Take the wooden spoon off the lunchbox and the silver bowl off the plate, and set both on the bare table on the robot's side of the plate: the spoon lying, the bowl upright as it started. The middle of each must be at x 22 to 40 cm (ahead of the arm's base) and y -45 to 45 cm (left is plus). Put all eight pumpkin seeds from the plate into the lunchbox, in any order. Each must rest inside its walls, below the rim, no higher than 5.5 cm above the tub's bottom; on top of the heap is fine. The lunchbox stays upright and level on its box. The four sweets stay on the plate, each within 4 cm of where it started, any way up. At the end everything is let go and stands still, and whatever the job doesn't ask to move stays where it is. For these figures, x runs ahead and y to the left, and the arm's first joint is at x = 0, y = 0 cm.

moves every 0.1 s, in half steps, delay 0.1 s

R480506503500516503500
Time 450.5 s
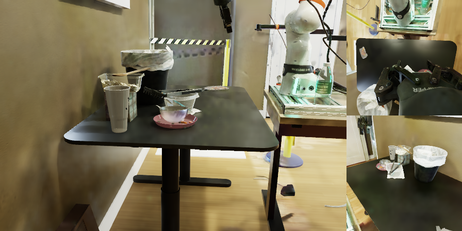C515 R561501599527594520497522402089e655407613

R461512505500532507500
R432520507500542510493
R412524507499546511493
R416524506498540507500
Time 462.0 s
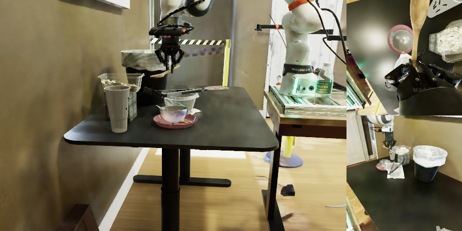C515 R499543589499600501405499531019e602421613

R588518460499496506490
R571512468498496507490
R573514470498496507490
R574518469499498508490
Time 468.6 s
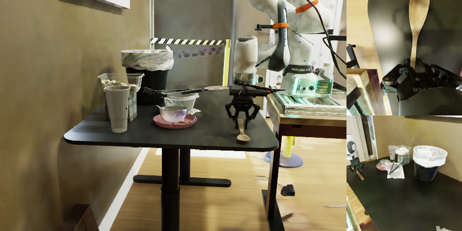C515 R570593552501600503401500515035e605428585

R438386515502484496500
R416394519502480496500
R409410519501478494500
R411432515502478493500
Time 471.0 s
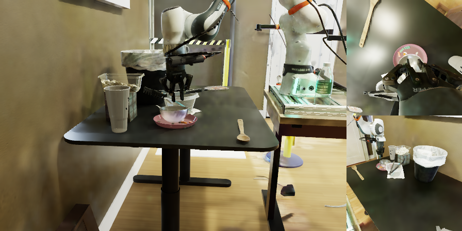C515 R505568562508600505409509460035e589435600

R435522504505484494500
R452520504505488494500
R458520504505486494500
R465518504505486494500
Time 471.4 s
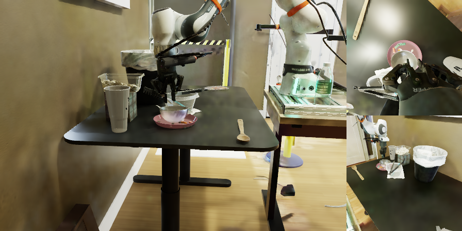C515 R497569562509599505412510453035e584440600

R468516504506486495500
R470514503506486495500
R471514505506486495500
R478514504506490495500
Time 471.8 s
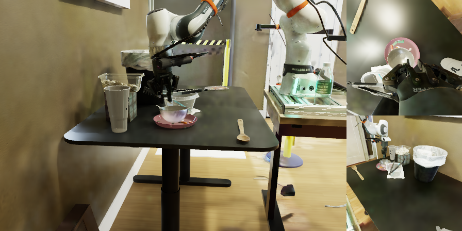C515 R493570562510599506416511447035e582443600

R479514506505484494500
R479516506506474491500
R482514506505480494500
R485514507506488495500
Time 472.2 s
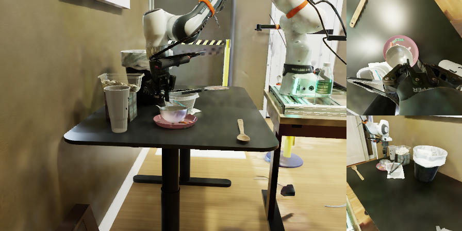C515 R491570562511599507421513440035e580446600

R489514506506494495500
R494512505506496495500
R495512504506498498500
R496512505506500498500
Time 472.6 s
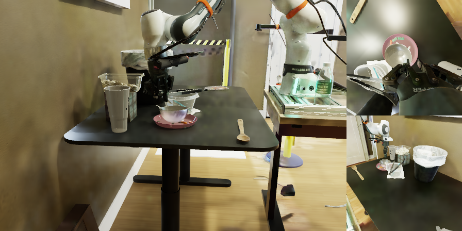C515 R490570562512599508424514437035e579448600

R496510505
R497508502
R498504501
hold
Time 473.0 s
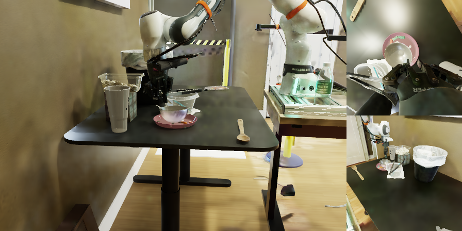C515 R490572563513599510425516436035e578449600

hold
hold
hold
hold
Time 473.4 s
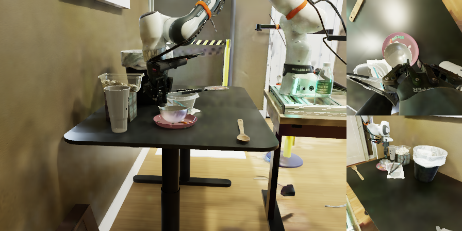C515 R489572563512599510424516437035e578450600

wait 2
R504518502
R507534502
R510546503
R507544502
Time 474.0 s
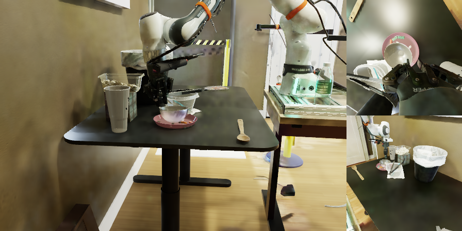C515 R490573563513599510424517437035e578450600

R503540500500498503495
R499534498498498504495
R497530500
R497528500
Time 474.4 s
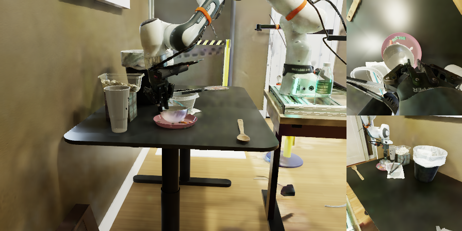C515 R492578564514598511424518437029e577453599

R497526500
R497526500
R498526501
R496520501
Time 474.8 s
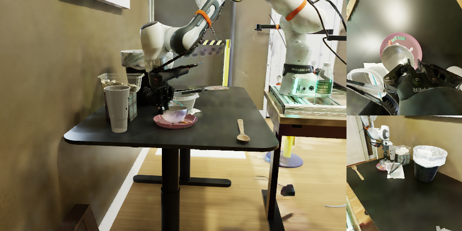C515 R492581563514598511424518437029e576454599

R496516501
R494510502499500506495
R494508502499500506495
R494508502498500504494
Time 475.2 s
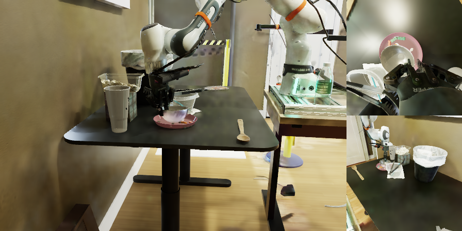C515 R492583563514598511424518437026e576455599

R496508501
R497508502500500503494
R500506503
R501504502501500502493
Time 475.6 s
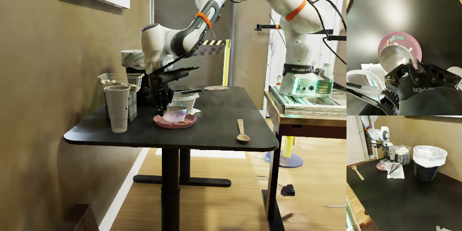C515 R491583563513599510424516437019e576455599

R503500500500500500495
R502498499500500500485
R502496499500500500488
R500496500500500500492
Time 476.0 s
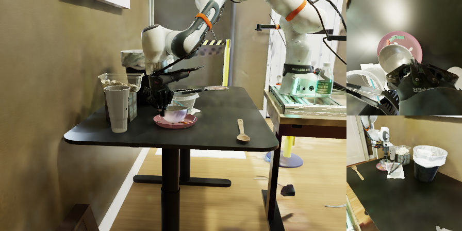C515 R491584564513599510424516437007e576455599

hold
hold
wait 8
R503468500
R506440501
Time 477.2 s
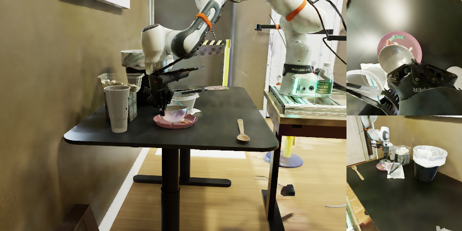C515 R491583564512599510424516437005e576454599

R532418509499510498496
R559408515500520497496
R588430523499536496496
R604456531501546494496
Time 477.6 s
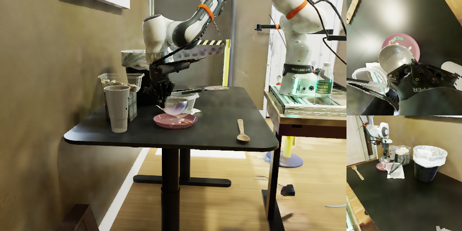C515 R492573563511599509420514442005e580447600

R611482533501552494496
R608496533499554498496
R606502530500554500496
R605500528498556501496
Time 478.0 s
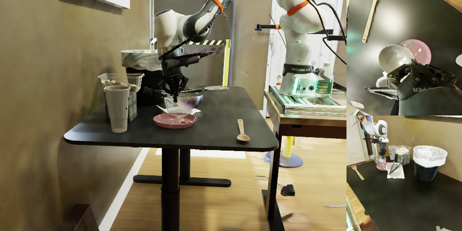C515 R507570568516599506408517464005e587436602

R602498525498556501496
R601494523500556503496
R597498522500556503496
R593504520500554503496
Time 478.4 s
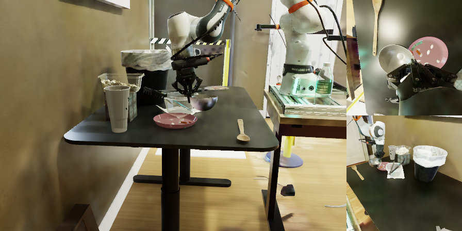C515 R521572572517599502402517492005e593429604

R565502513500538503496
R549516508500526503496
R535524503500518503496
R527532499498514501496
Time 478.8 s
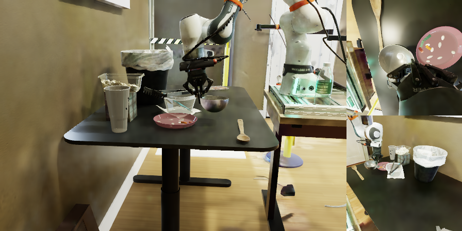C515 R532574575517599499402517512005e598425605

R520530497498510501496
R510530493497506502496
R500528490
R496528488
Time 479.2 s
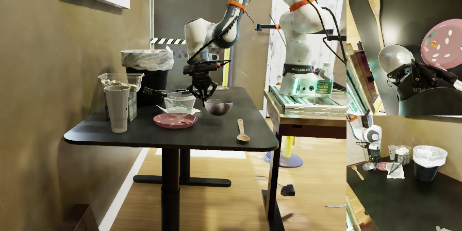C515 R536577577516599498403516518005e598425605

R493530488
R492530486
R490526487
R489526486
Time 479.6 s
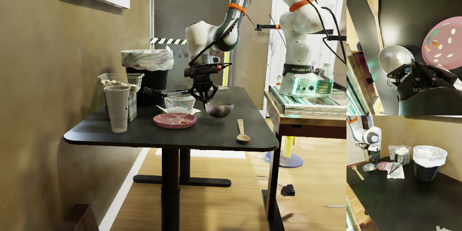C515 R537580577516599498403516518005e597425605

R489526486
R489522486
R486518485
R486514485498498501522
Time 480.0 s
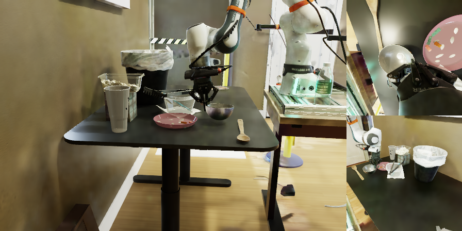C515 R537582577516599498403516518005e596426605

R486510485498498501522
R486510485498498501519
R486510485498498501510
R486510485
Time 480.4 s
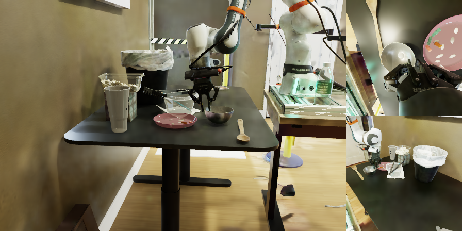C515 R537582577516599498403516518026e596427604

R489510489
R491508492
R496506495
hold
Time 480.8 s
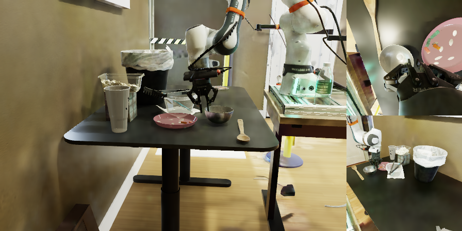C515 R535583575515599497403516518027e595428604

hold
hold
R502496499
R501496502
R501496502
R501496502
R501496502
R501496502
R501496502
R501496502
R501496502
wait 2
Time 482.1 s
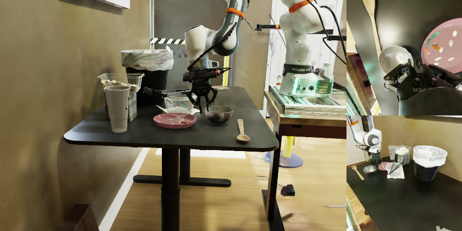C515 R535584575515599497403516518027e594428604

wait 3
R504500502
R504500502
R504474502
R504448502
R478440494502498499500
R455440487503494500500
R445454484503494500500
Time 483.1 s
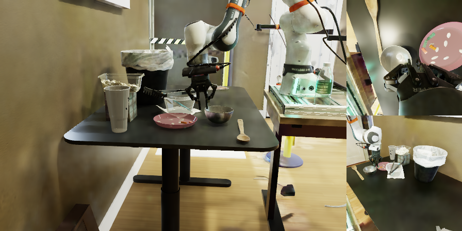C515 R533578574514599497403515517027e597426604

R429480479504490502505
R417504478505488504505
R409520476507486502500
R403542476507486502500
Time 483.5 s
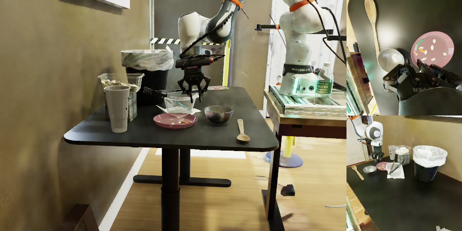C515 R524572571512599496402512513032e597426604

R401558475508486501500
R406564479510486503500
R429556486508488501500
R442558489508488501500
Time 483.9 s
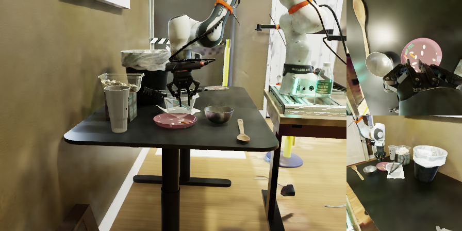C515 R513576567509600497401509508032e590433602

R450554493508488501500
R455552497510488503500
R458550497510490503500
R467542500510492503500
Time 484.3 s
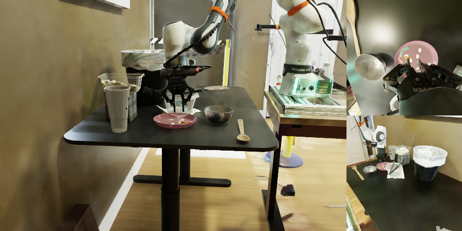C515 R507581566508600499400508503032e585439600

R470538500510492503500
R473536501508490504500
R474536502509490506500
R474536502508490507500
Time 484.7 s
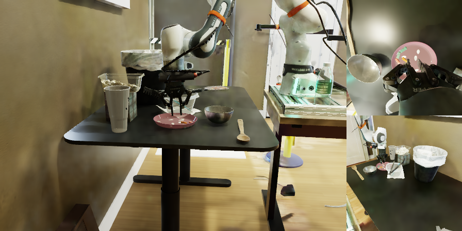C515 R505584565508600500400508500032e583442599

R474534502508490507500
R476534501508486507500
R475532504509484508500
R477530503509486508500
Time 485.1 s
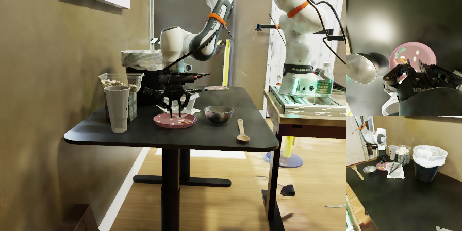C515 R504586565506600501400506496032e583443598

R480526503508490507500
R482522503506494505500
R484520505506496505500
R484520505506496505500
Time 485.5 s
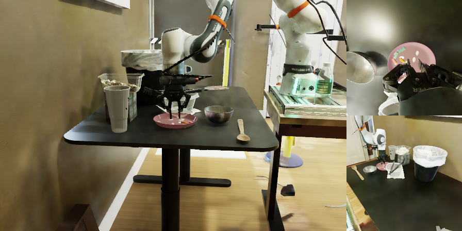C515 R503587564504600502400505492032e582444598

R484520505506496505500
R487518503
R492514499
R494508499
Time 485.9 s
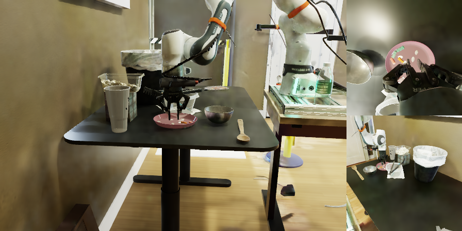C515 R502589565503600504401503490032e582445597

hold
hold
R501496502
R503496500
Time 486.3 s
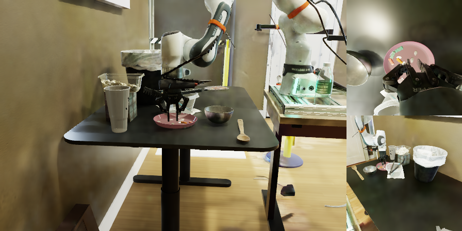C515 R501590565502600505401502490032e581447596

R503498500
R503498500
R503498500
R503498500
R503498500
R503498500
R503506500499500498495
R504514502499500498495
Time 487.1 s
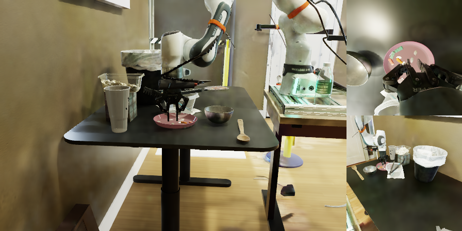C515 R501590565502600505400502491031e581447596

R504520502
R504526502
R501528502
R498524501
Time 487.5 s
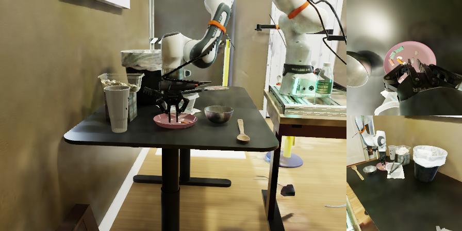C515 R502591565503600505400503491026e581447596

R497520500
R497518500
R497516500
R497516500
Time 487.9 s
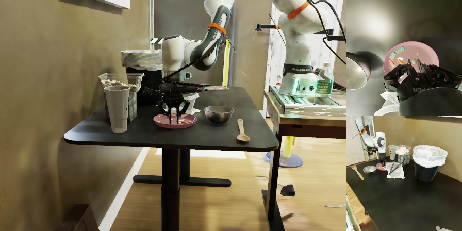C515 R502593565503600505400503491026e580448596

R496514501
R496514501
R496514501
R496514501
R496514501
R498514501
R498514501
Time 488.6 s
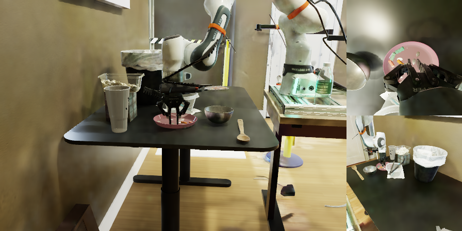C515 R502594565502600505400503491026e580449596

R500514500
R500512500
R500512500
R500512500
R500512500
R500512500
R498510501
R498506501
R498506501500500500492
R500506500500500500492
R501506502500500500490
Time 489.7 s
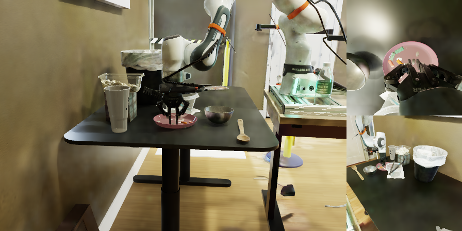C515 R502594565502600505400502491021e580449596

R501508502500500500495
R501508502500500500482
R503508500500500500487
R503508500500500500489
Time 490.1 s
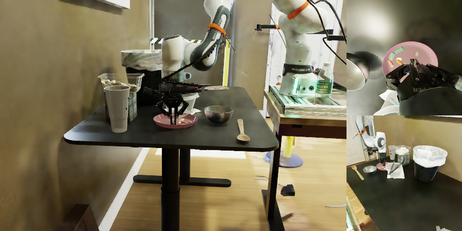C515 R501594565502600505400502491011e580449596

R503508500500500500490
R501504502500500500490
R501500502500500500490
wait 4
R500474500
R498446501
R489402506
R482360509500500503490
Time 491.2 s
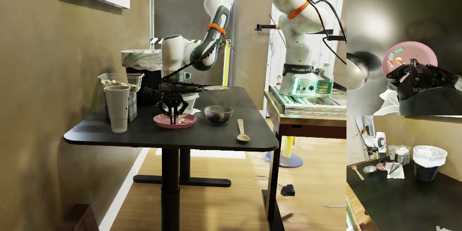C515 R501593565501600505400502491010e581448596

R478328514500500503490
R493358513
R497358515499498498490
R498360517497496500490
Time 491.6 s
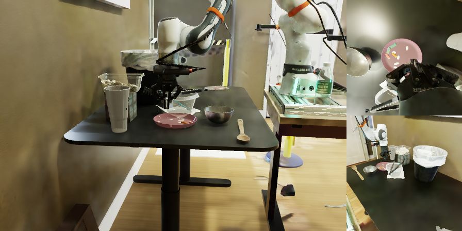C515 R494575567497600504400498493010e585440599

R493350520
R478342524496496501490
R465338527496496501490
R443356531494496502490
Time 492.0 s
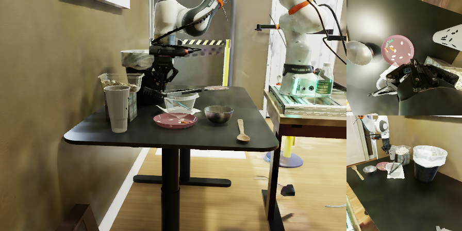C515 R488557570494600504400494493010e589433602

R428376535493496500490
R423414534493496498490
R420444531493494498490
R418468525493494498490
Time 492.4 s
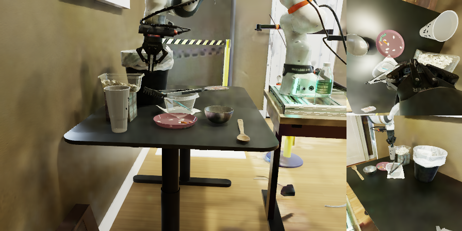C515 R476540578490599503401490494010e590432606

R443484508495494496490
R442496507495494496490
R438502507493494498490
R430502513493496498490
